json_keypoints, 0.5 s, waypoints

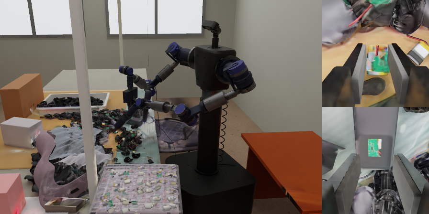R 451 -344 114, 1 0 -100, 74 67 1, 29. L 619 -169 41, 50 -41 -76, -64 -77 0, 20. Camera 940 1675 892, -32 -88 -34, -94 34 0
{"right": {"points": [450.2, -344.5, 233.5, 432.8, -360.5, 113.4, 469.0, -327.5, 113.7]}, "left": {"points": [559.0, -120.3, 132.4, 606.0, -184.9, 40.6, 631.4, -154.0, 40.6]}}

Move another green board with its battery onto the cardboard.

{"right": {"points": [450.2, -345.2, 231.2, 431.9, -360.8, 111.1, 468.2, -327.7, 111.3]}, "left": {"points": [561.6, -124.8, 116.4, 603.2, -195.2, 24.5, 637.8, -154.3, 24.5]}}
